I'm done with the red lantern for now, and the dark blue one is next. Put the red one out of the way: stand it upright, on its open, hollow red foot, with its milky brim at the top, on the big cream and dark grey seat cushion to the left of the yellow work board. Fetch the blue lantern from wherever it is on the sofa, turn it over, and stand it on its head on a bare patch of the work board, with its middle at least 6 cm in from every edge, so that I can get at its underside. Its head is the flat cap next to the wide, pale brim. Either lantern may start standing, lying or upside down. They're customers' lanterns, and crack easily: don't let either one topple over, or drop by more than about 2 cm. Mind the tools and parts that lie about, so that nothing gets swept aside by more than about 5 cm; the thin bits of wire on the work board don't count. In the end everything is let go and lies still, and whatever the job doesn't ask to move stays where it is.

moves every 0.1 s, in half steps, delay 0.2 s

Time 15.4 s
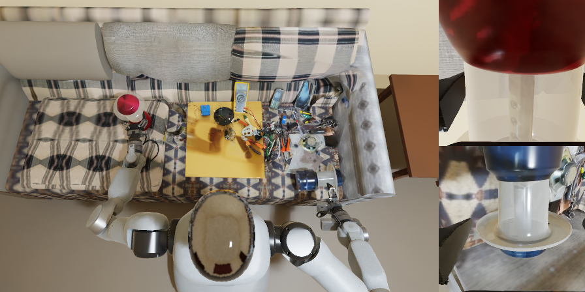C572 R630827296505573569484433572099e621706183 L383821402485510598401501485090e388769250

L498504499
L498504499
R500516516 L498504499500500500514
R501530531 L498502499500500500509
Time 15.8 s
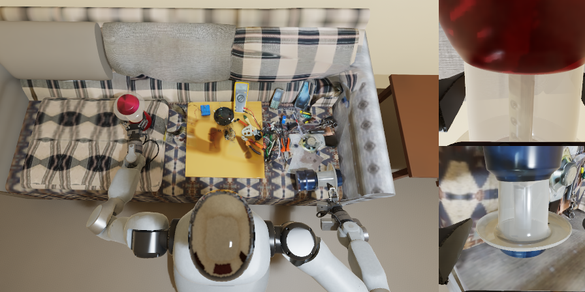C572 R630827296505573569484433572099e621707183 L383821402485510598401501485090e388769250

R500542541 L502500476500500500507
R501550544500498500500 L507498451
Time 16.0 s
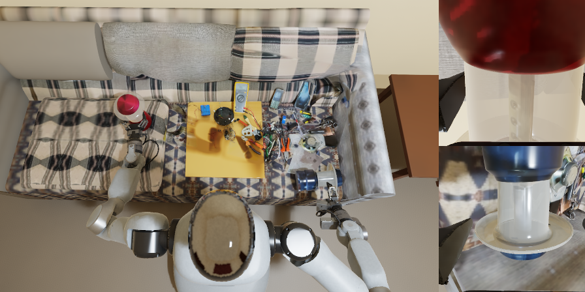C572 R630830300505572569484432572099e623709186 L383821402485510598401501485095e388768250

R500548541 L515500433
R503544536 L520496428
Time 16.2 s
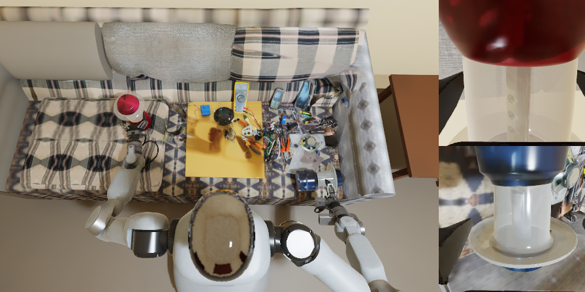C572 R630835304505572569484432572099e626713190 L382820398485510598401500485097e386767246

R503534527 L518496444e493490448
R501530526 L516496447e498494451
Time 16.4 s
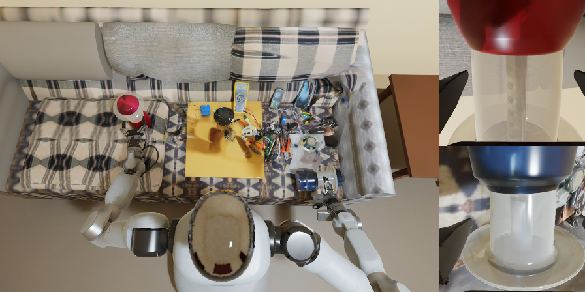C572 R631840309505572569484432572099e629718195 L384819389485510598401500485097e384765240

R502530524 L514498446
R502526522 L514500451
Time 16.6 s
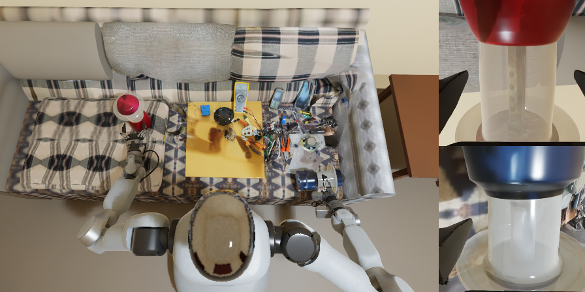C572 R631842311505572569484432572099e630720198 L384819386485510598401501485097e383764236

R504522518 L511496460
R501512510 L508498477
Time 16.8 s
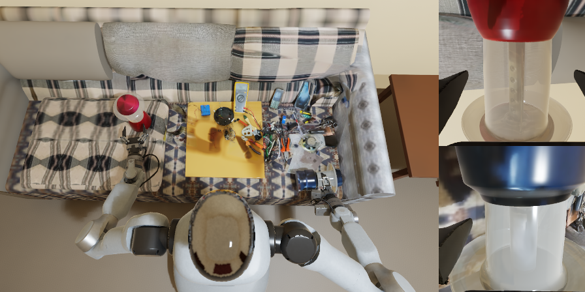C572 R631845313505572569484432572099e630723200 L385819380485510598401501485097e383762233

R502510508 L506500481e510506474
R501512507 L507498479e514510471
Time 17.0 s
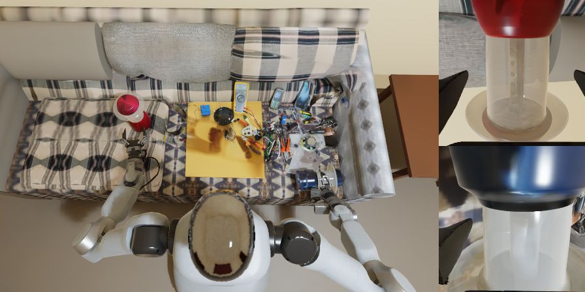C572 R631846315505572569484432572099e631724201 L386819378485510598401501485097e382761230

R501512507 L507504476
R502510505 L506502481
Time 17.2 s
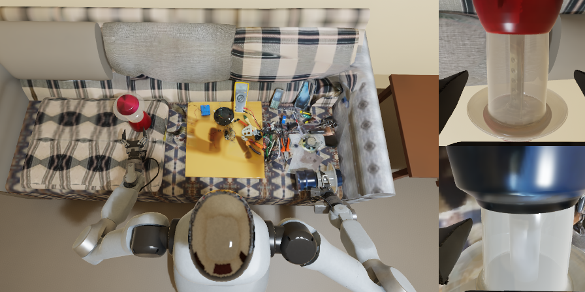C572 R631847316504572569484432572099e631725202 L386818376485510598401501485097e383761228

R502508505 L505500482
R501508507 L505500482e510506478
